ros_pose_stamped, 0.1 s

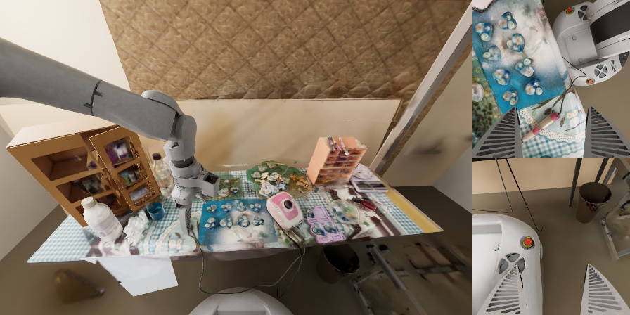R 25 -341 -198, 49 2 -87, -1 -100 -3, 119. L 396 167 119, 0 0 -100, -96 29 0, 118. Base. Camera 53 27 618, 81 0 -58, 0 -100 0
right_pose: {position: {x: 0.0254, y: -0.3406, z: -0.1976}, orientation: {x: -0.967, y: 0.010, z: -0.255, w: 0.012}}
right_gripper: {position: 0.1191}
left_pose: {position: {x: 0.3960, y: 0.1674, z: 0.1190}, orientation: {x: 0.596, y: -0.803, z: -0.002, w: 0.000}}
left_gripper: {position: 0.1184}
base: {forward: 0.0000, left: 0.0000, turn_left: 0.000}

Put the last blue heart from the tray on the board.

right_pose: {position: {x: 0.0255, y: -0.3407, z: -0.1976}, orientation: {x: -0.967, y: 0.010, z: -0.255, w: 0.012}}
left_pose: {position: {x: 0.3961, y: 0.1674, z: 0.1190}, orientation: {x: 0.596, y: -0.803, z: -0.002, w: -0.001}}
left_gripper: {position: 0.1199}
base: {forward: -0.0098, left: 0.0000, turn_left: 0.000}
